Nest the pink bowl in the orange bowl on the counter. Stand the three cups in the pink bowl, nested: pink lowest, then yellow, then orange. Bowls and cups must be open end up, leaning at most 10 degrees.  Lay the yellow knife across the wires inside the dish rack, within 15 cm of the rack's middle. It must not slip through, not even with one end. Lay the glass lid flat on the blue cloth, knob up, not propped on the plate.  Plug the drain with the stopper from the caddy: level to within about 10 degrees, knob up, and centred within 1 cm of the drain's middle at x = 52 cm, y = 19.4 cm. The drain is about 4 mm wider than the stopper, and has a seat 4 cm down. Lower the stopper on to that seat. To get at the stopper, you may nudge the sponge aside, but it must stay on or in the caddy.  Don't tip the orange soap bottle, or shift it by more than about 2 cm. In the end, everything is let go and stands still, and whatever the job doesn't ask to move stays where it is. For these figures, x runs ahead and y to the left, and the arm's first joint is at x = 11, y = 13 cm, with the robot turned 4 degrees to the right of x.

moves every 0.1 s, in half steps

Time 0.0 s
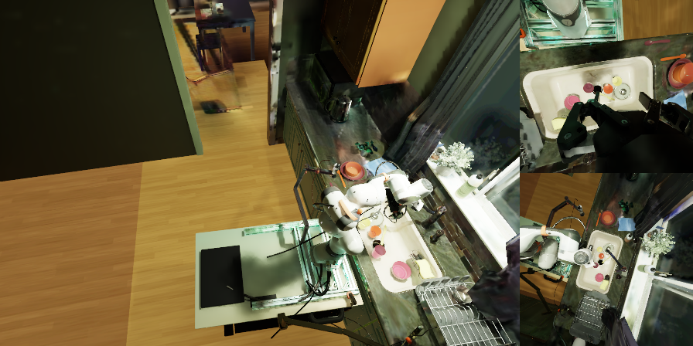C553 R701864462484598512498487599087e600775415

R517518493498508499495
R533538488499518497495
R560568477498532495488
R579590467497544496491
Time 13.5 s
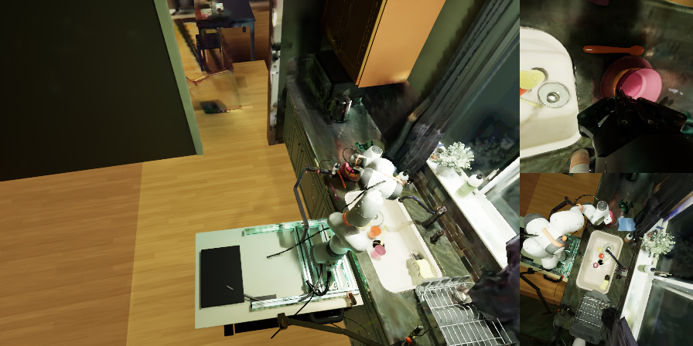C553 R688906566497597522482478596009e659784455

R501500498500500500520
R501500498500500500510
hold
hold
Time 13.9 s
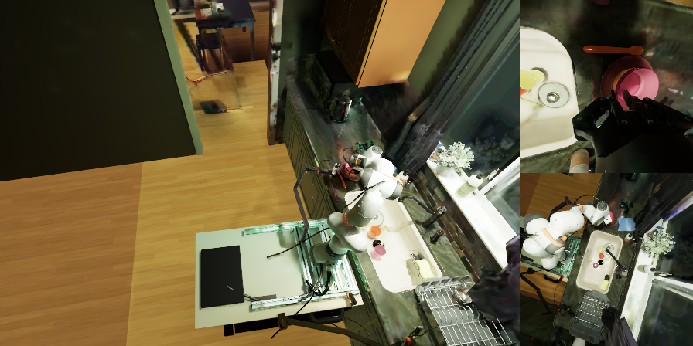C553 R688906566497597522482478596025e658783454

hold
R501470498
R501442498
R501398489
R496364478
R493404435495498504500
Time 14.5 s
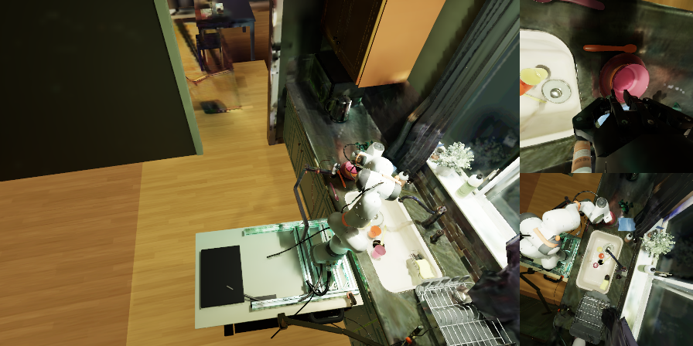C553 R689895565499597523484477596025e654780450

R493458394494496503500
R492526362494494503500
R491570346493494505500
R492584344494496503505
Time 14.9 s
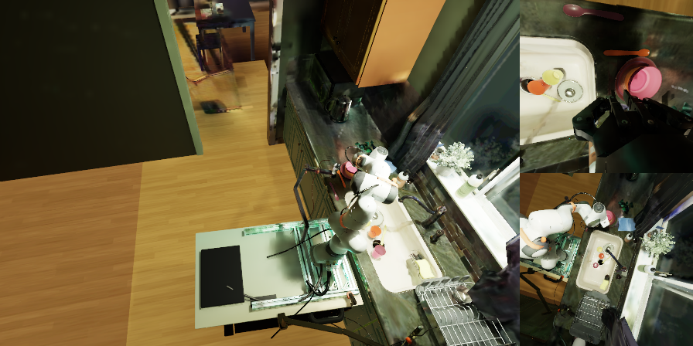C553 R690896548498598519484481597025e646775443

R495586348496496503505
R498578350497496501505
R503572350
R510564349498496499500
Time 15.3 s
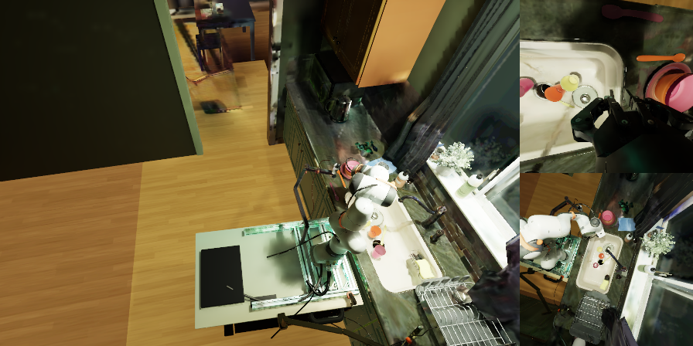C553 R690910526496599517484483597030e642773439

R513560348
R520552347498496499500
R525546346
R532538345496496498500
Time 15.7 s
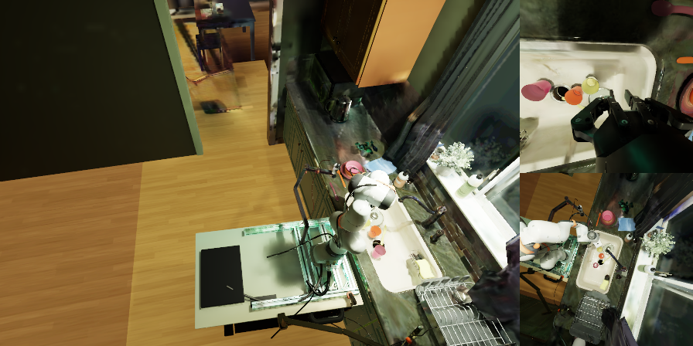C553 R693919503496599515484485598030e640772435

R534532346
R540524347498496499500
R542518348498496499500
R548510349
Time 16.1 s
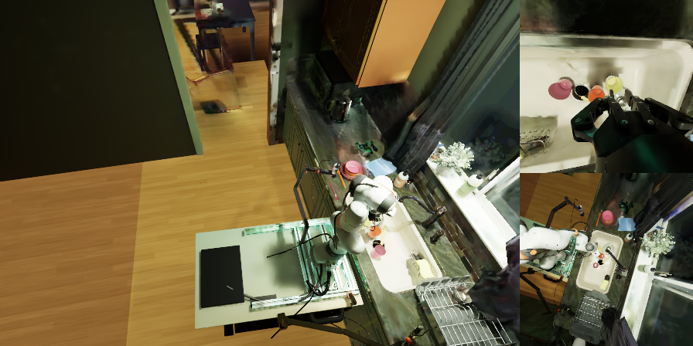C553 R699924480496599512484488598030e640771432

R553504349498496499500
R556498351
R556496351497494501500
R557498349496492503500
